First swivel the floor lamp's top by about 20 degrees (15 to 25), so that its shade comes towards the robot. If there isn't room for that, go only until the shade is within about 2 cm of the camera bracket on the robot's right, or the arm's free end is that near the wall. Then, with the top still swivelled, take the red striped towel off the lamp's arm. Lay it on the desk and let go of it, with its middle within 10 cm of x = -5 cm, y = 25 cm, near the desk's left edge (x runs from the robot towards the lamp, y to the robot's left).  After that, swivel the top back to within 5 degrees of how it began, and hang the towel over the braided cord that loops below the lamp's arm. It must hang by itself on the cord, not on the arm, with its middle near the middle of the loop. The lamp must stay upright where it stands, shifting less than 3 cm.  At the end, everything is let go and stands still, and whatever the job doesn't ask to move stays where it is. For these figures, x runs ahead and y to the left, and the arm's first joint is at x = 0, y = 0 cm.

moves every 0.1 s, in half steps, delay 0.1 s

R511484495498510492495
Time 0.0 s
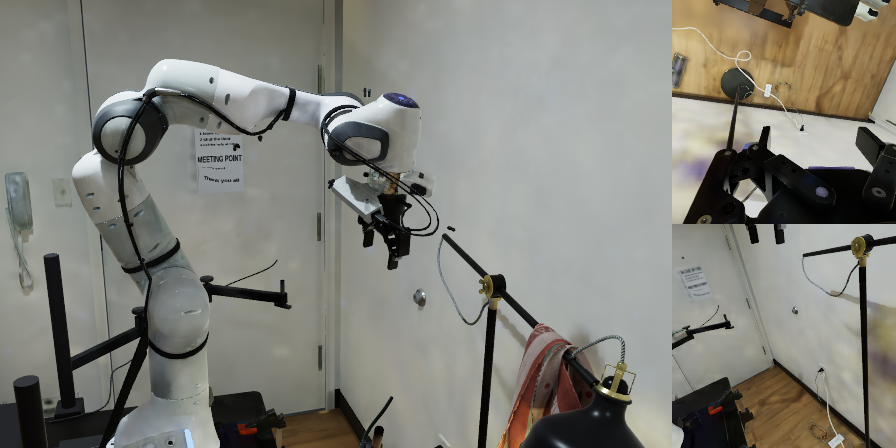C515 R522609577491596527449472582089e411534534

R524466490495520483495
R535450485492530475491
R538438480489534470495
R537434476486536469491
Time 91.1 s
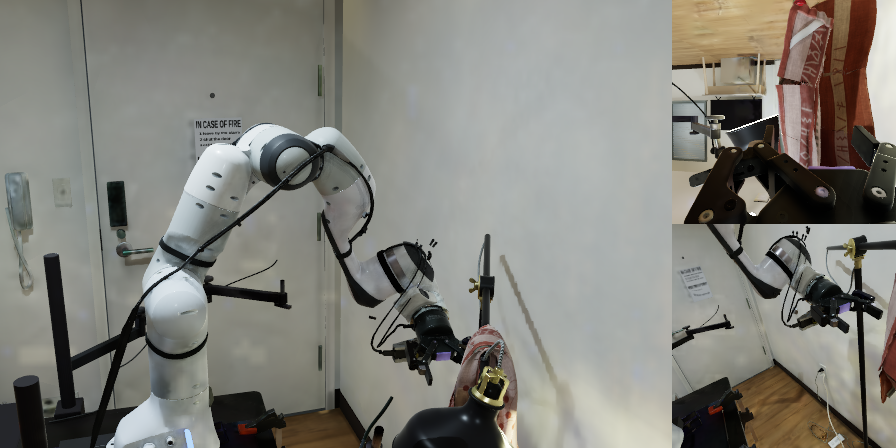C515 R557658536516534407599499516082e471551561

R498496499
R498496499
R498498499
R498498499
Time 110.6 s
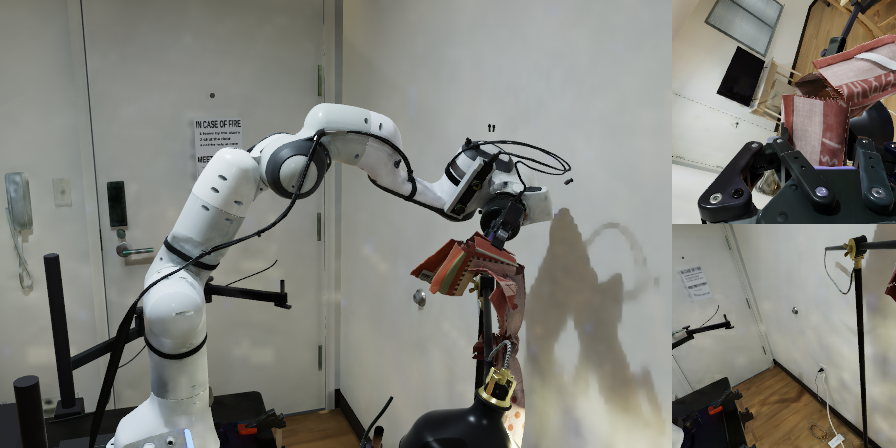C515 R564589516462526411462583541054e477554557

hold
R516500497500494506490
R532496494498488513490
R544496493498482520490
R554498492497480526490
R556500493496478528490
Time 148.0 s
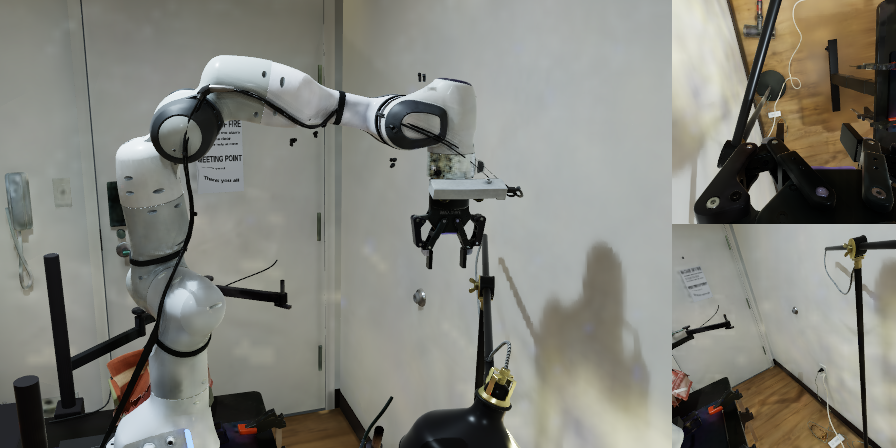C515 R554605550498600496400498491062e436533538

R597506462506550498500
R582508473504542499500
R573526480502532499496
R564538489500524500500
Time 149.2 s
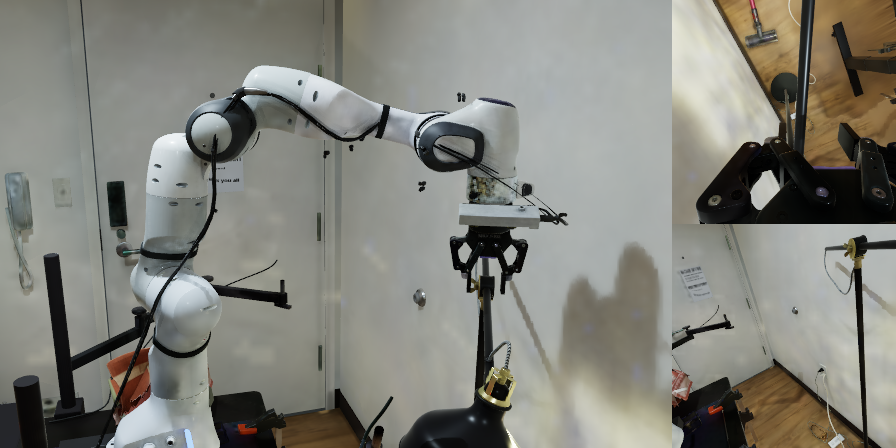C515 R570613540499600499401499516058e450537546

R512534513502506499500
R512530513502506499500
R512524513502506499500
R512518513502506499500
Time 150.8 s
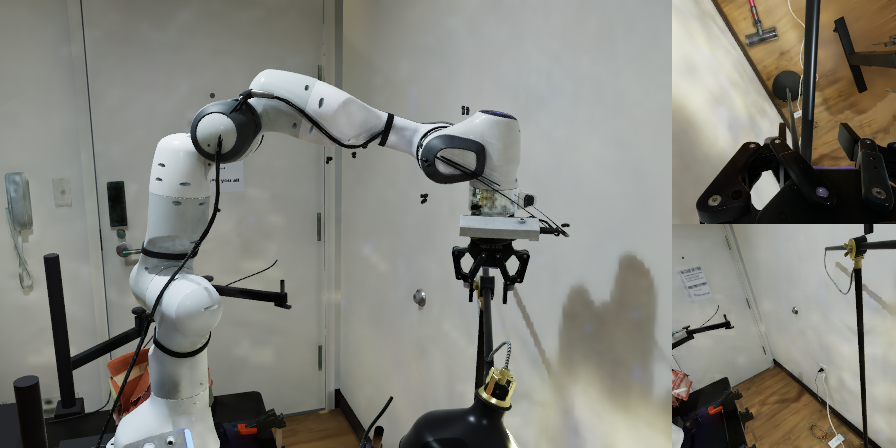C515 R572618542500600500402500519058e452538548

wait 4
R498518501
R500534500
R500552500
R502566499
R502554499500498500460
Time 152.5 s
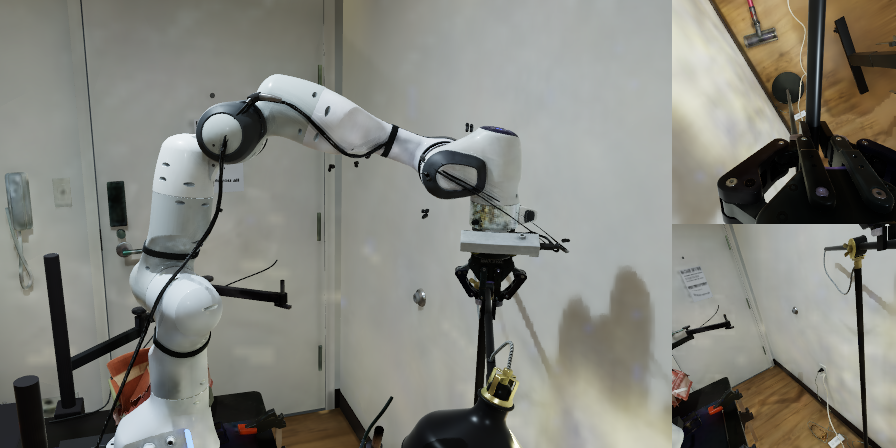C515 R573625542499600500402499520016e454538549

R498510499
R497510497
R497508497
R497508497
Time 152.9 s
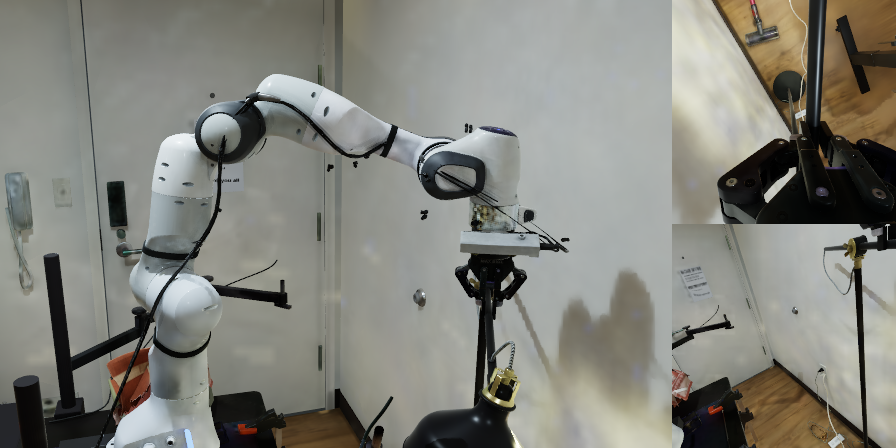C515 R573625542500600500402500519016e453538549

R509508495501488502490
R521508494501478502490
R532508494499470502490
R540508494497464503490
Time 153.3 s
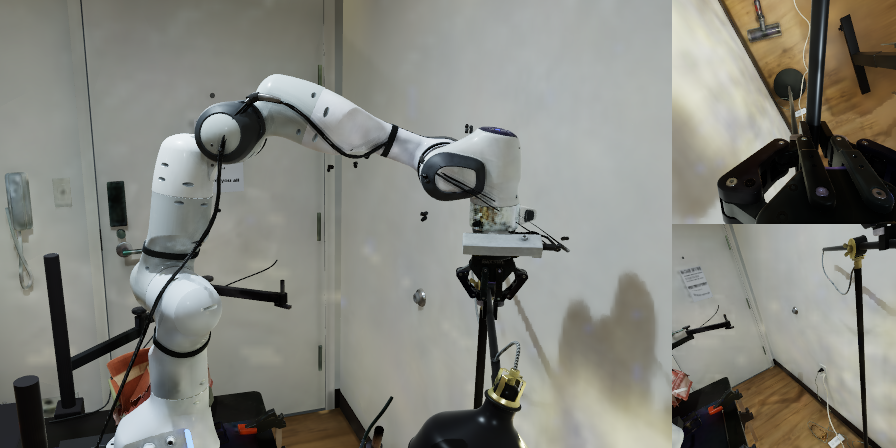C515 R574625542501600502401501514016e454538549

R543508495495464504490
R541508498495466506490
R535510498495470506490
R525510499496480507490
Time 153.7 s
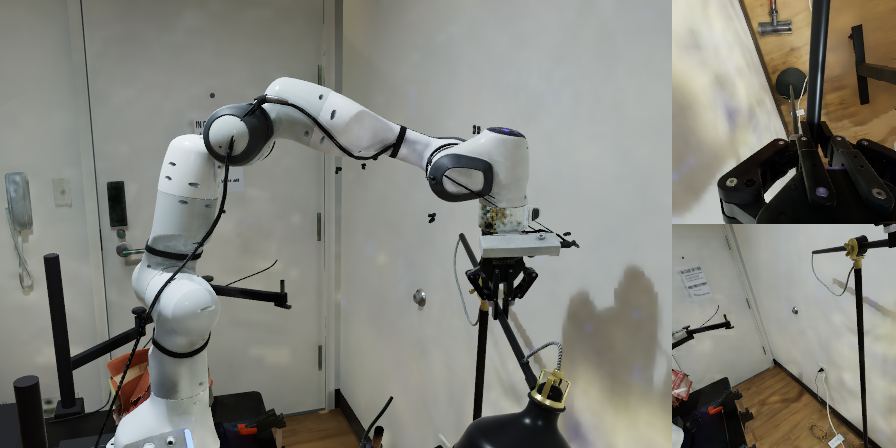C515 R579625541503600502400503498016e457540550

R521510500494482508490
R519510500495484510490
R521510500495482510490
R523510501497480509490
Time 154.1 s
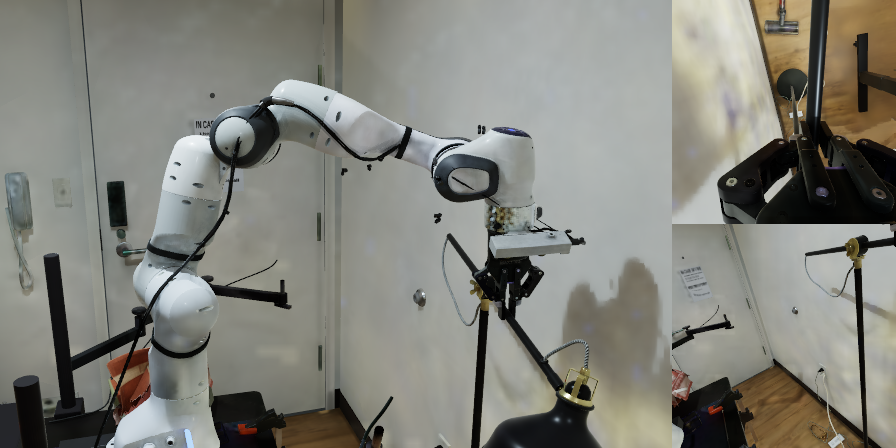C515 R582625541504600502401504489015e459541551

R517510501497484509490
R511510501497490509490
R506510500497496509490
R504510499497498511490
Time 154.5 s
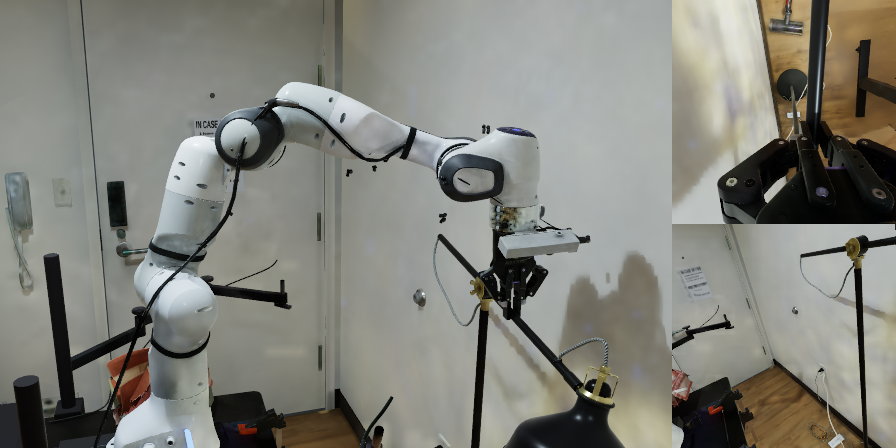C515 R584625542504600502402504483015e462542552

R502510499497498511490
R502510499497498509490
R502510499497498509490
R502510499496500507490
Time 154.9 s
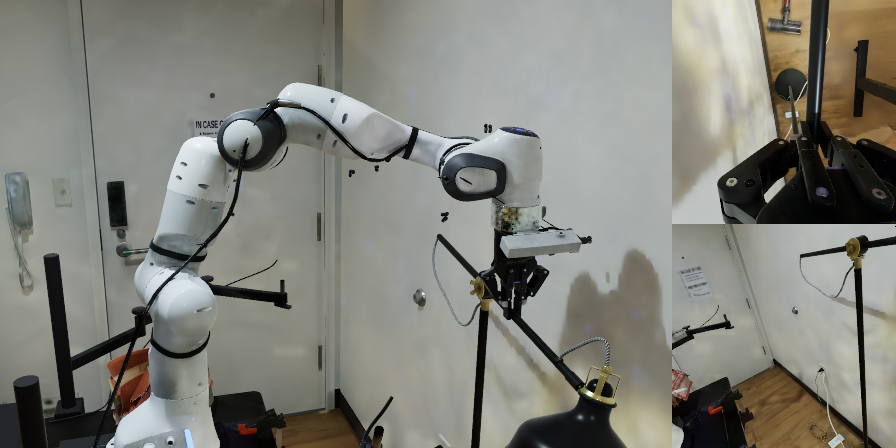C515 R584625542503600502402503482016e462543552

R501510498496500507490
R501510498496500507490
R501510498496500507490
R501510498496500507490
R501510498496500507490
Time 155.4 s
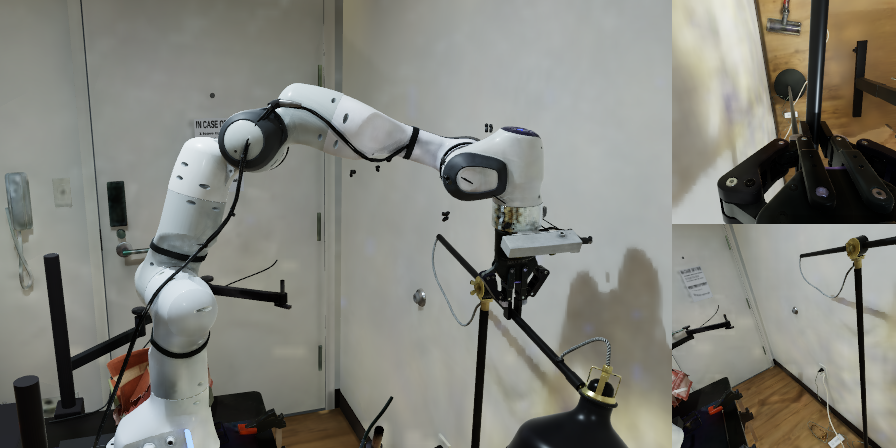C515 R584625542502600501402502482016e463543552

R501510498498500507490
R501510498498500507490
R497510497497504505490
R493510496497508505490
R493510496497508505490
R493510496497508505490
R493510496497508505490
R493510496497508505490
R493510496497508505490
R493510496497508505490
R493510496497508505490
R493510496497508505490
R493510496497508505490
R493510496497508505490
R493510496497508505490
R493510496497508505490
R493510496497508505490
R493510496497508505534
R493510496497508505534
R493510496497508505533
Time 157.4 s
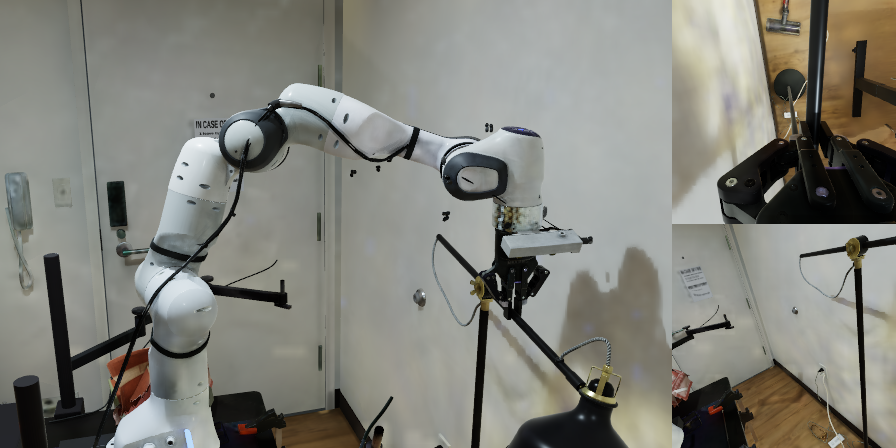C515 R584626542502600501402502482021e463543552

R496500501497506505524
R497490505499504502514
R500484506498502501505
R500482506
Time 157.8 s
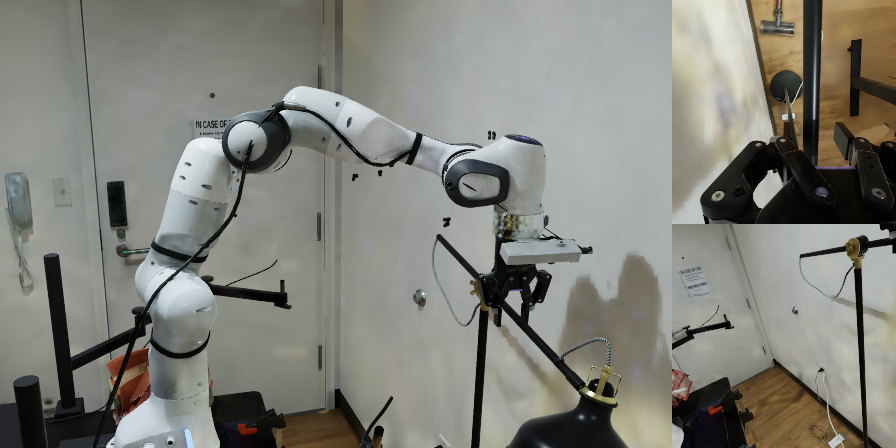C515 R583629541500600500401500486049e464544553

R497484505
R497488503
R496494501
R496498499
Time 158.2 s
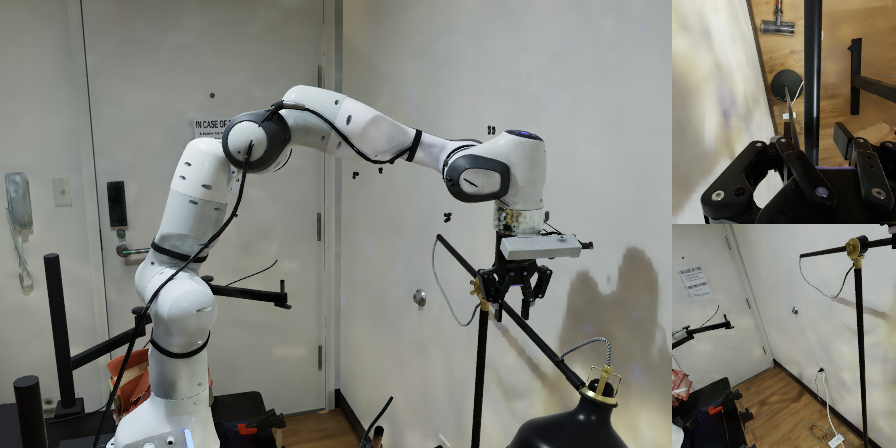C515 R584627542500600501401500486049e464544553

R495500497
R497500497
R496464499
R496428499
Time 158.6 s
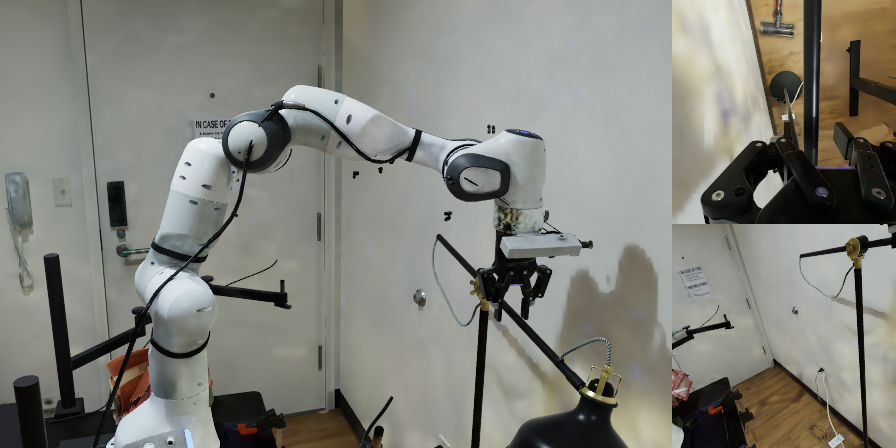C515 R584626542499600499401499486049e464544553

R473408521501494502500
R452402542501488502500
R436428557499486502500
R427454568499484502500
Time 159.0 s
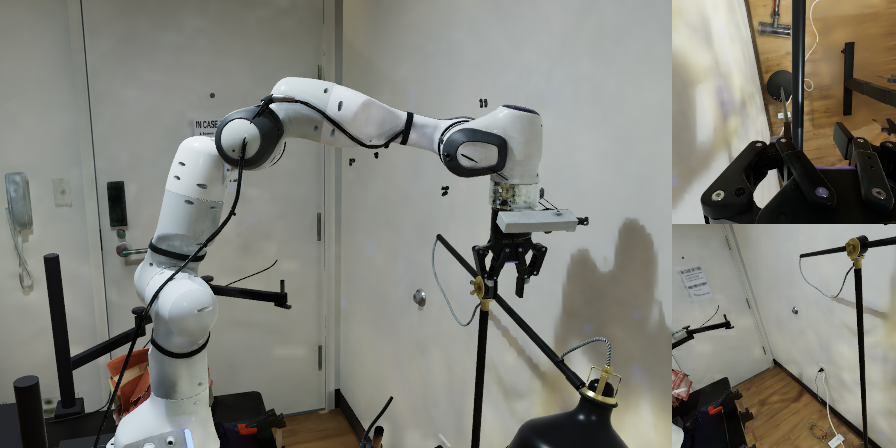C515 R580614544498600499402498482049e460542552

R422478572499484504500
R435496553501486504500
R432500552501486504500
R428500551501486504500
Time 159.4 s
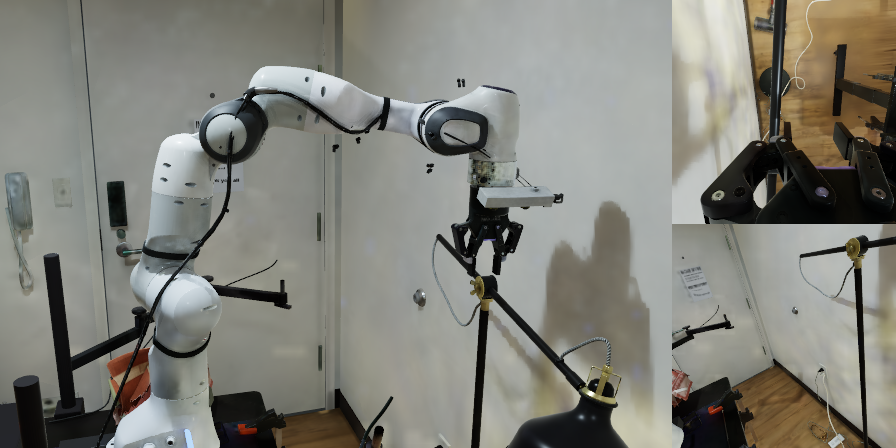C515 R571608554496600496403495475049e452538550

R420496560501484504500
R432498552501488502500
R430496553501486502500
R427496554501486504500
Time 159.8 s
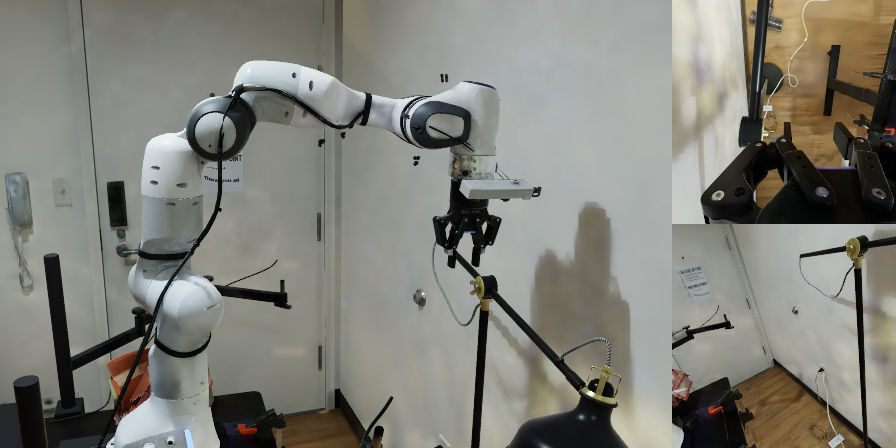C515 R562606562495600494405493469049e446536548

R420496560501484504500
R434498550501488504500
R432498550501486502500
R428500551501486504500
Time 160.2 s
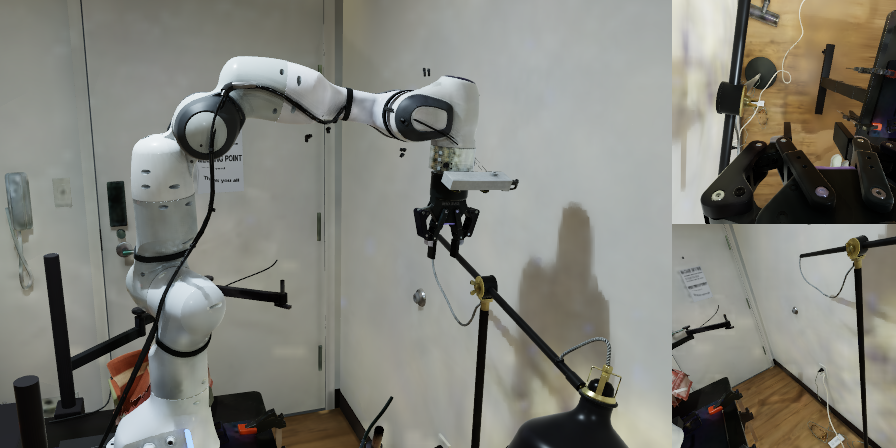C515 R553604570493600493408491463049e440534545

R419502558501484504500
R433504548501486502500
R430506546501486502500
R424510546499484504500
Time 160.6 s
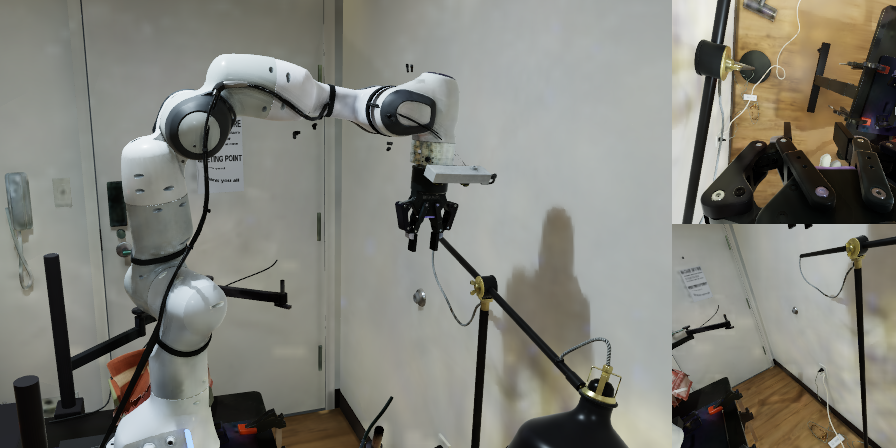C515 R544603577492599491411489457049e436533542

R415512551499484504500
R431512542501486504500
R429516542499484504500
R424520540499482504500
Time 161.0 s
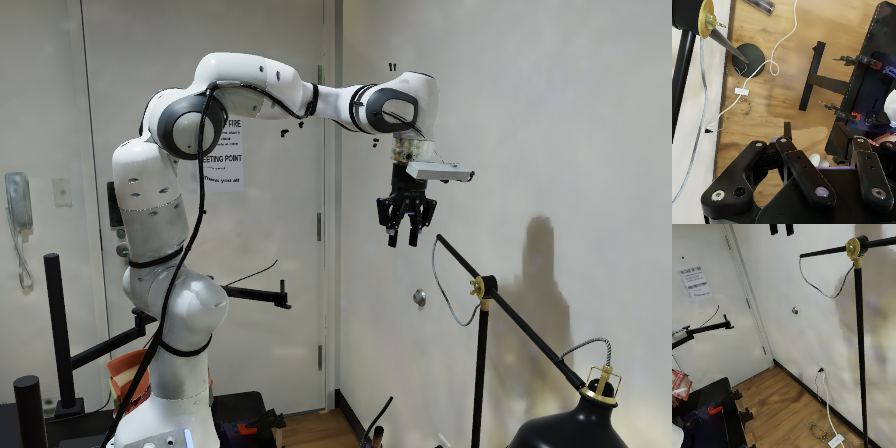C515 R534603585490599489414486450049e431533540

R416524547497478505500
R430522538499482504500
R428526537499482504505
R424530534497480505505
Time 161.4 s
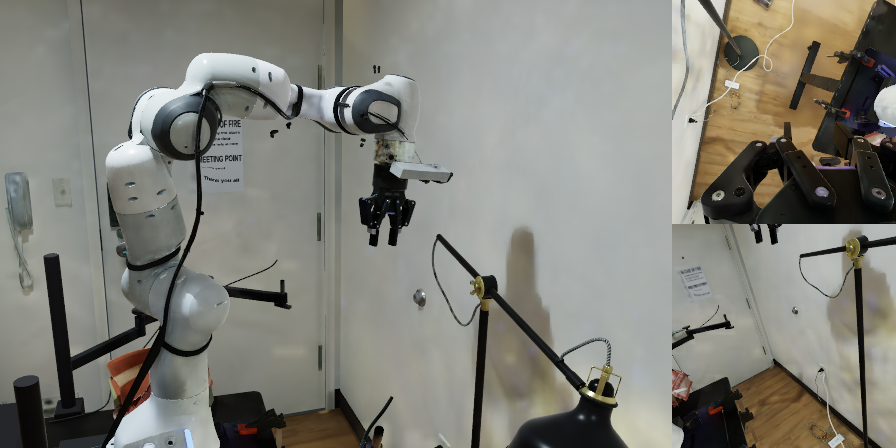C515 R524605591489598486420483443050e428533538

R415536536498476507500
R430530530497480505500
R429534528499480504500
R427538527500478506500
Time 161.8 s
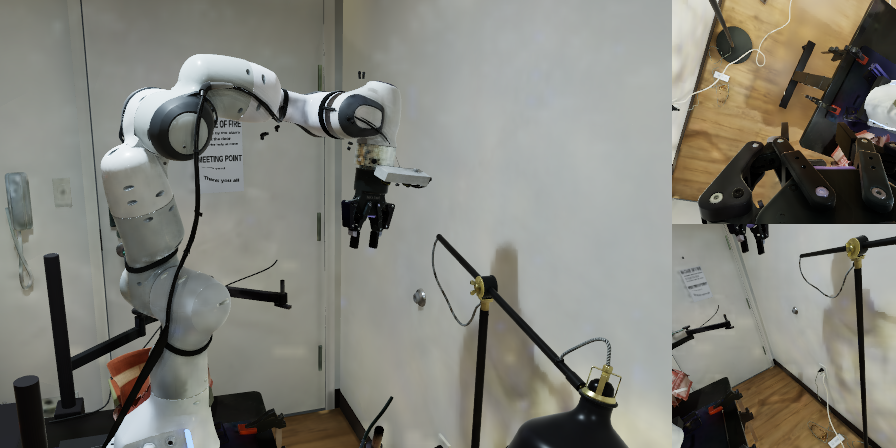C515 R514609596487598483426479436054e426532536

R418544531498476507500
R430538525500480506500
R429540528500478506505
R427544529500478506505
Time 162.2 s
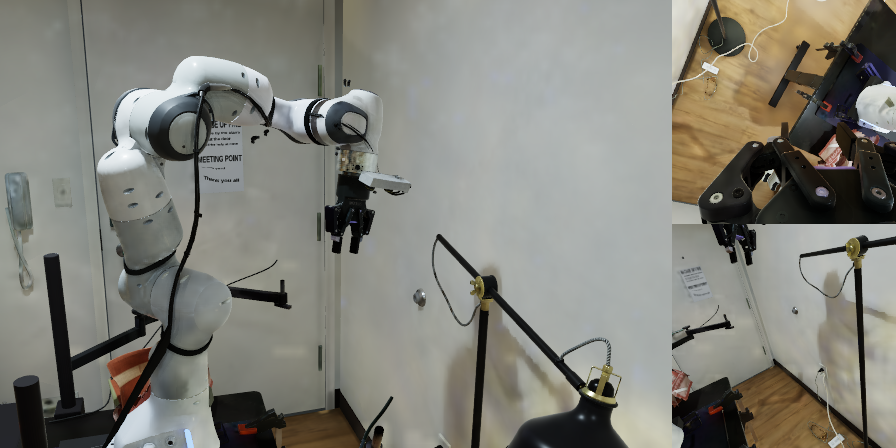C515 R504613601486597479433475430054e424533535

R420548533500476508500
R433542529502480508500
R430542532504480507500
R427544535505478509500
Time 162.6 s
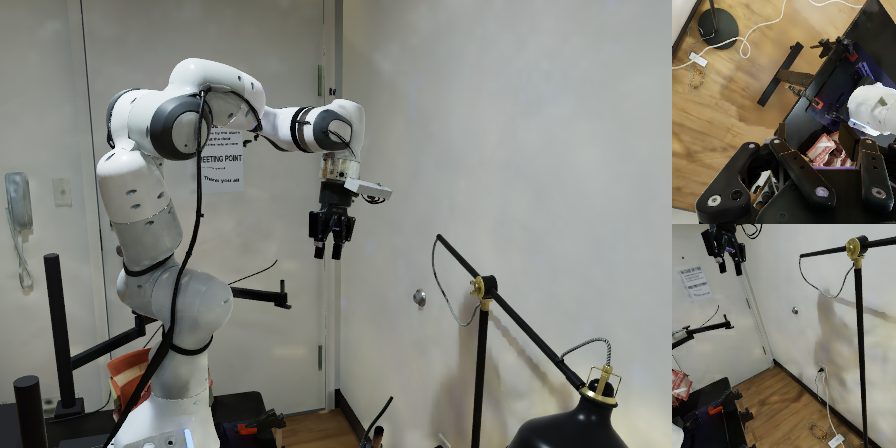C515 R494618604486595473441470425059e423533535

R418550540505476509500
R430544538507480508500
R429546541507480510506
R425548542507478510506
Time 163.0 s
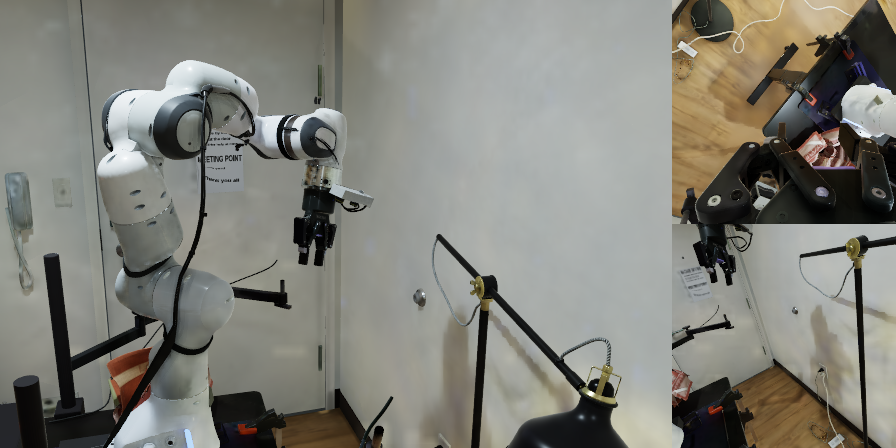C515 R484623607487594468449466421060e422533535

R416552547508476512500
R431544540508480512500
R429546541508480512500
R427548543508478512500
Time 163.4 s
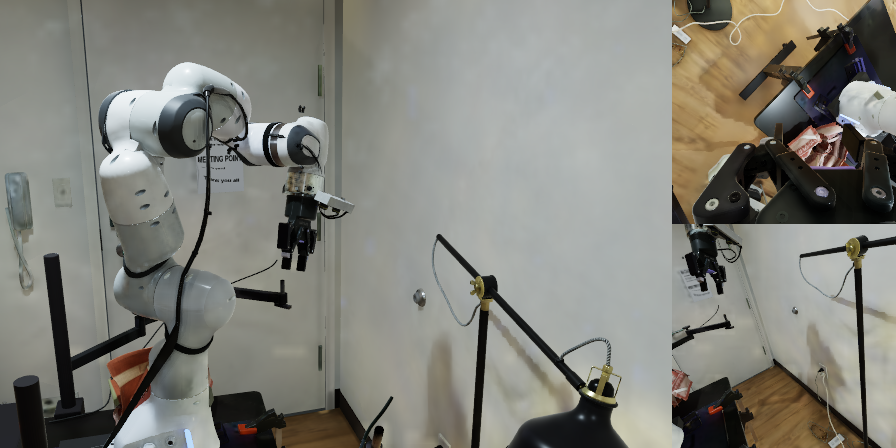C515 R474628611488593466457464417065e422533535

R418554548507476515500
R432550544506480513500
R430552544504478513505
R428554545505478515505
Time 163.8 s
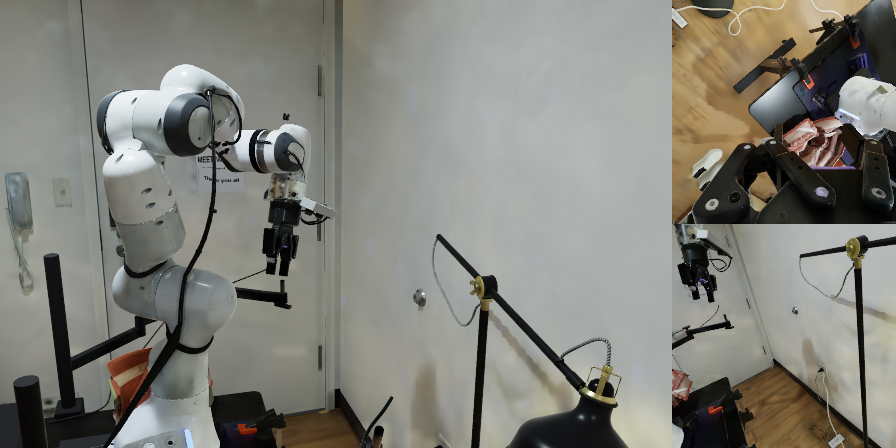C515 R464632615489592463466462414066e422532537

R418560548503474516500
R433552541505480515500
R430554538503478516500
R428558537503476518500
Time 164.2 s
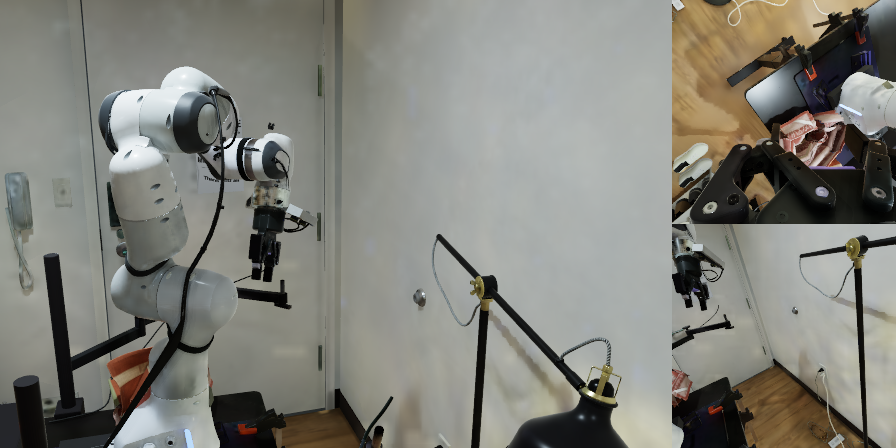C515 R454638619490591460477459412070e422532541

R417562538501474518500
R430556532503478516500
R427560529504484513500
R424564525506490513500
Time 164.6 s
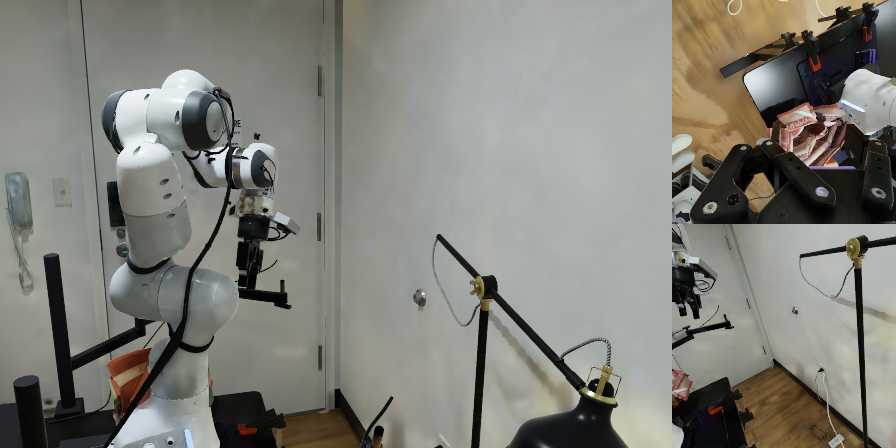C515 R444644623491590457488456411070e423532545

R417570523506494513500
R431560519505498511500
R429564513505502509500
R427568508504504507500
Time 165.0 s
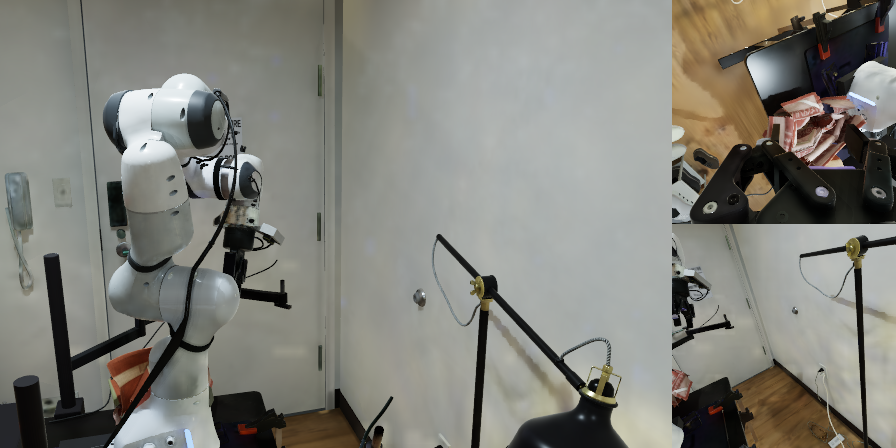C515 R435651624491590456493456411070e423532549

R422572505506504506500
R432564502506504506500
R438560502506504506500
R446552502504506507500
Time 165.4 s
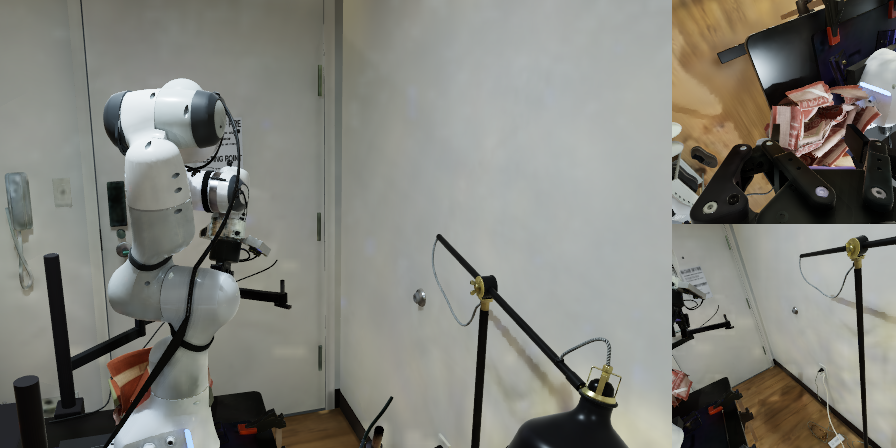C515 R426658624491590456494456411070e422533551

R451548503504506507500
R455544503504506507500
R459540504506506506500
R464536505506506506500
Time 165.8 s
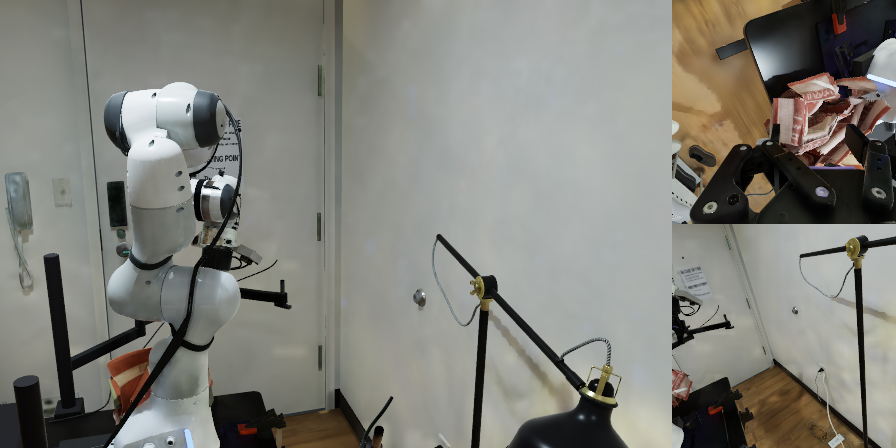C515 R421663623491589456494456411070e422533553

R466532506506506506500
R468530506504506505500
R470530505504506505500
R470530505504504505500
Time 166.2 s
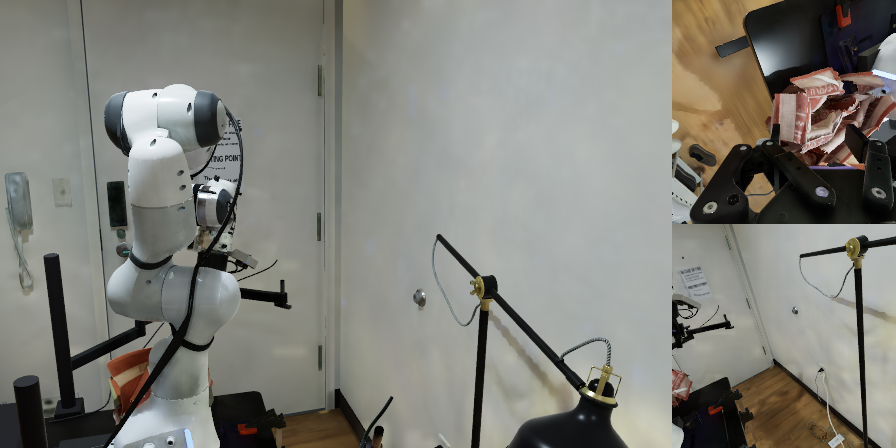C515 R418666622491590456494456410070e422533554

R473526506504504507500
R477522507506506506500
R481518508506506506500
R483516507506506506500
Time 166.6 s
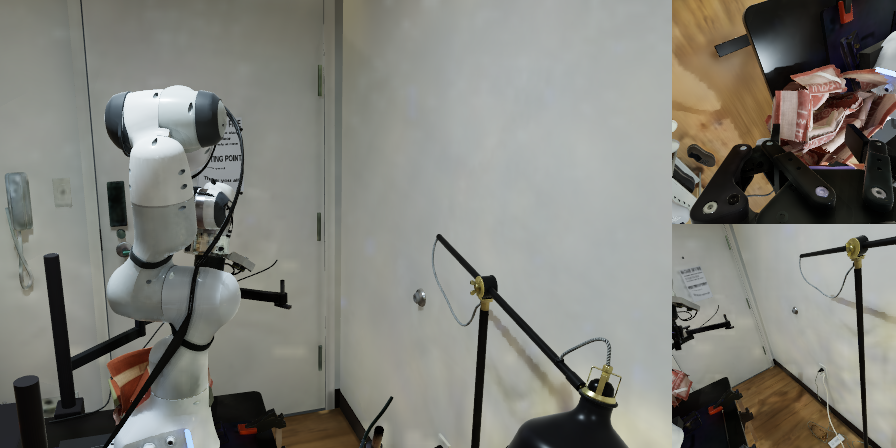C515 R417667622491590456494456411070e422533556

R483516505504506507500
R483516505504506507500
R487514504504504505500
R492510502
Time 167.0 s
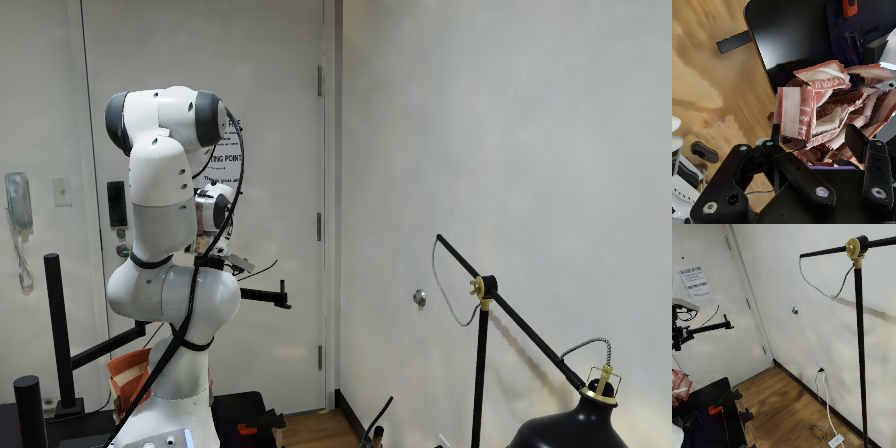C515 R415668623489590458493457410070e422533556

R496504501
hold
hold
hold
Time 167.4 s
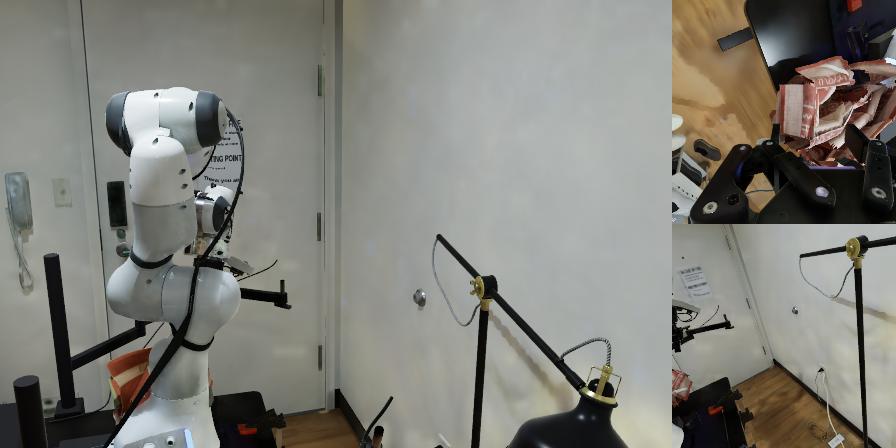C515 R415670623488590459492457410070e422533556

R496522495500498500505
R492544486500498500505
R487566479500498500505
R486578473
R487572472
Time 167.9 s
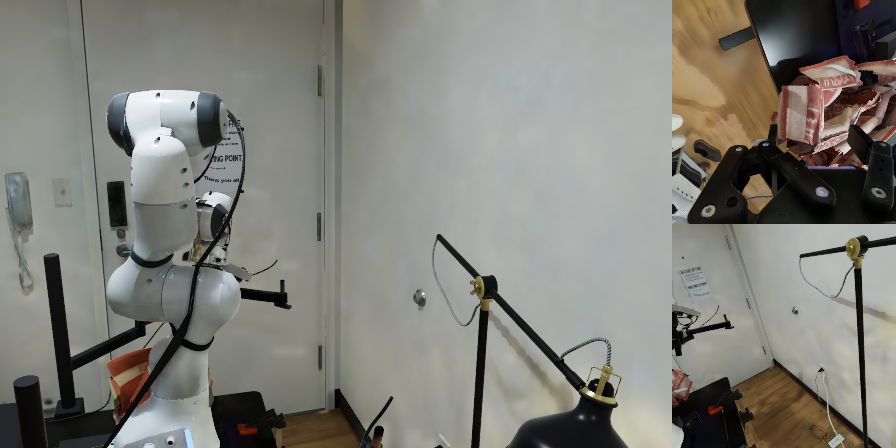C515 R413675621488591459492458409076e422534559

R490562476
R492550480
R493544483
R493538483
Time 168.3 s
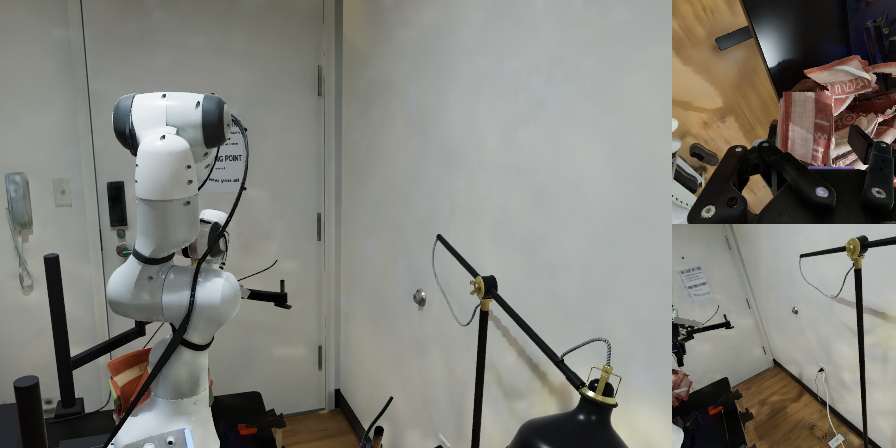C515 R412685618488590459492458410076e422535564

R493534485
R494528487
R495518491
R496516493
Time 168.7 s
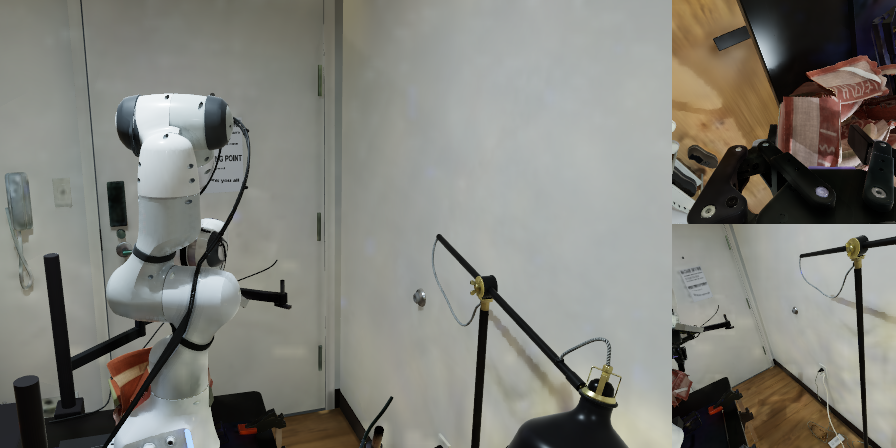C515 R412690616488590459492458410076e423536567

R496514493
R495516491
R495518491
R493516492
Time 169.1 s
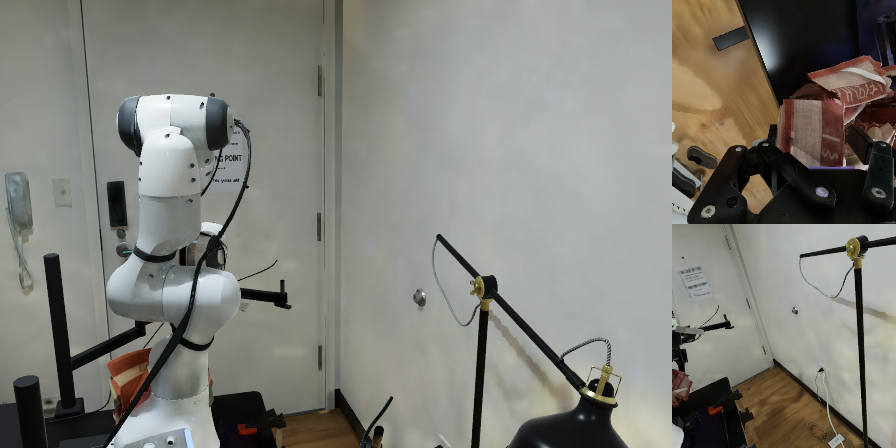C515 R411692615488590459492458410076e423537569

R494512495499500502460
R495506497499500502460
R498504499501498502460
R498502501500498500460
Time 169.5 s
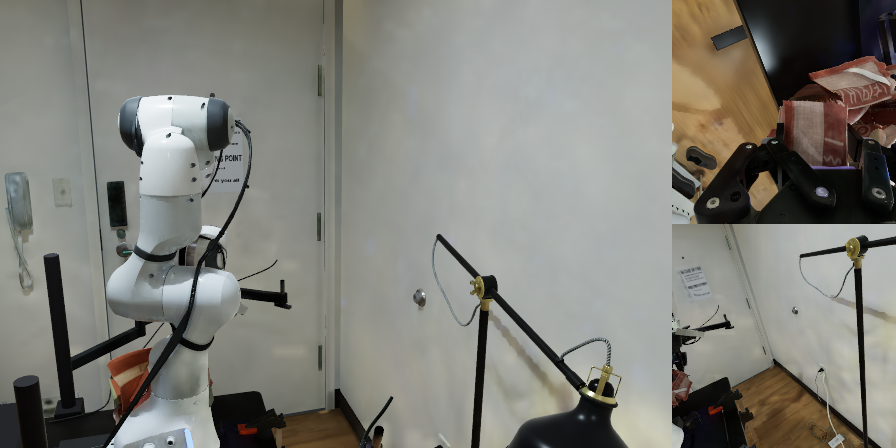C515 R411693614488590459492458410059e423537570

R498502499500498500460
R499502498500498500460
R499502498500498500460
hold
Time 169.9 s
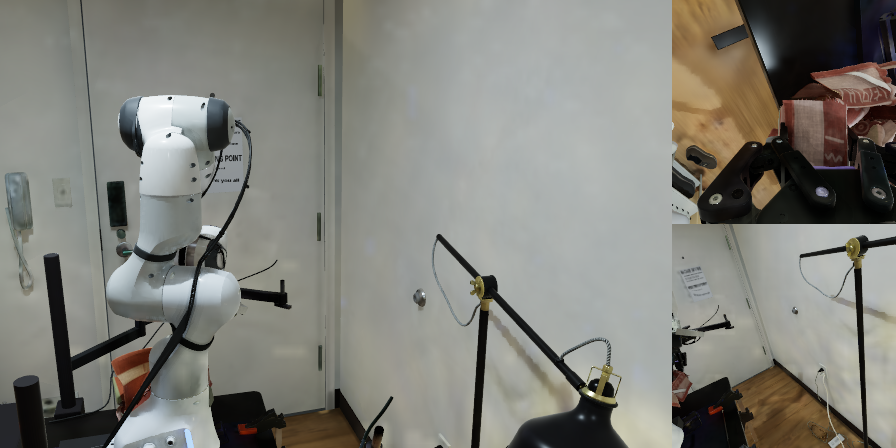C515 R411693614488590459493458410056e423537570

hold
hold
hold
hold
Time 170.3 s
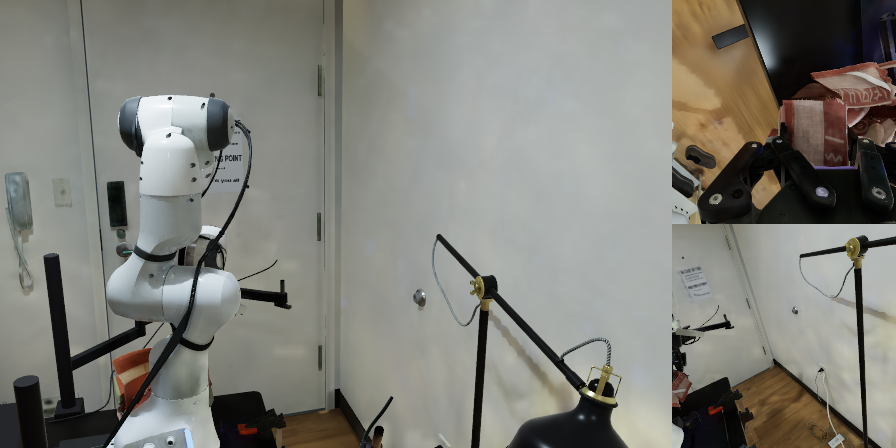C515 R411693614488590459493458410055e423537570

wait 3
R513496502501498496490
R525492505502496493490
R538486507503494489490
R548482506504492486490
R556478504504492484490
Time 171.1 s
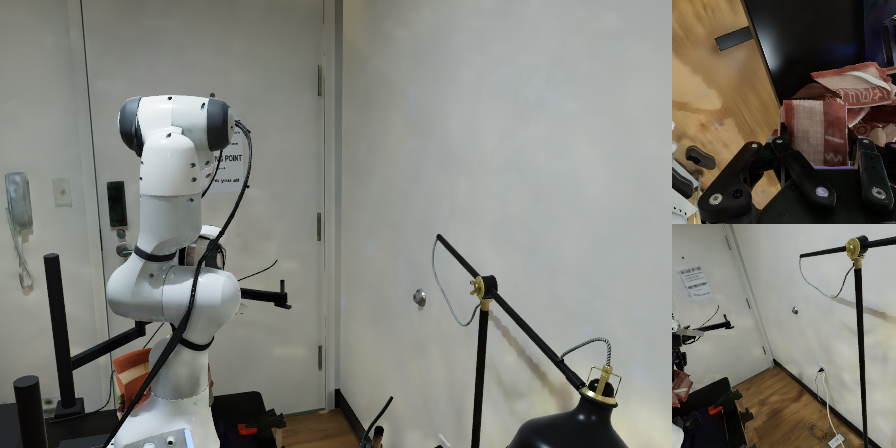C515 R412693615490591460495459409055e423537570

R563474502503494482490
R566474497502496480490
R563476493501496483490
R557478489501498483490
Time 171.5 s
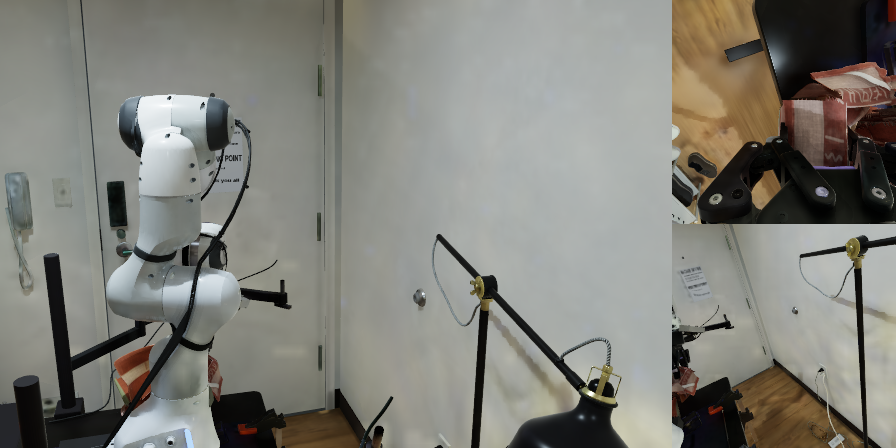C515 R417693617497593462498462407055e423537569

R548480485500500487490
R545480482498500488490
R548478479498500488490
R552478480498500486490
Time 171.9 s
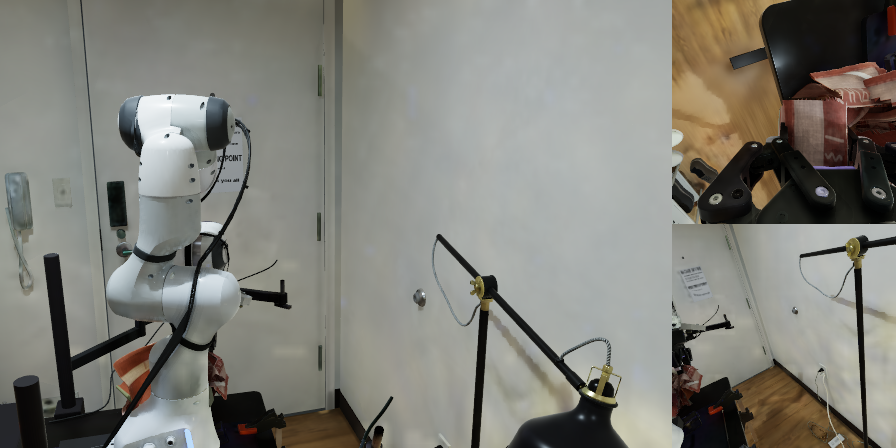C515 R419693618500593464498464407055e423536569

R554478477498498486490
R551478474498500488490
R544478472496500489490
R539478471497502490490
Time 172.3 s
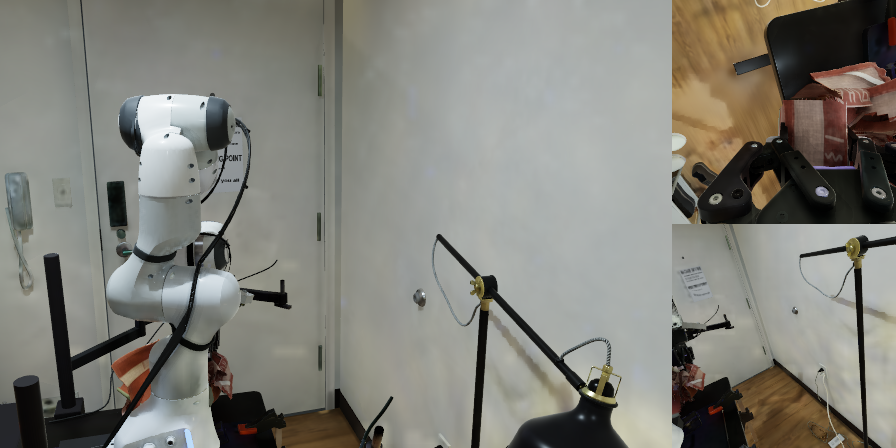C515 R422692619503594465499465406055e423536568

R537478472495502491490
R535478471495502491490
R535478472495502491490
R531480472494500494490
